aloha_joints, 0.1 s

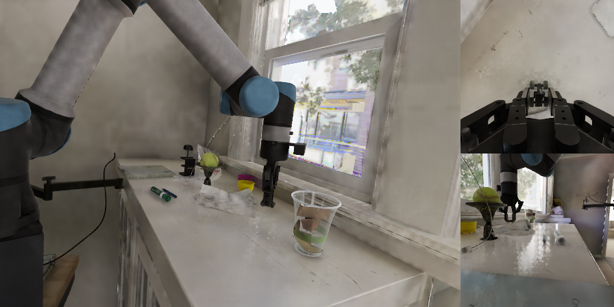R joints -216 -64 106 -132 -90 27, 547 -232 47, 0 0 -100, -89 -45 0, 24. Camera -32 -631 248, 71 69 -13, 70 -70 11
[-3.769, -1.123, 1.847, -2.296, -1.571, 0.478, 0.28]

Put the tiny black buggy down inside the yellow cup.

[-3.672, -1.171, 1.818, -2.266, -1.578, 0.378, 0.00]
